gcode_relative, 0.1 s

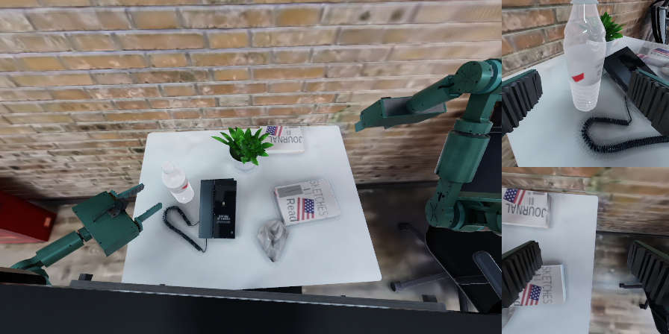R 518 -331 266, 38 7 -92, 18 -98 0, 80. L 297 311 160, 73 -59 -34, -63 -77 0, 80. Base. Head 3 62. Camera 61 4 818, 47 2 -88, 6 -100 1

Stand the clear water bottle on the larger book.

T2 G91 G1 X6.1 Y-3.6 Z-1.3 A0.0 B-0.2 C0.0 S80.0
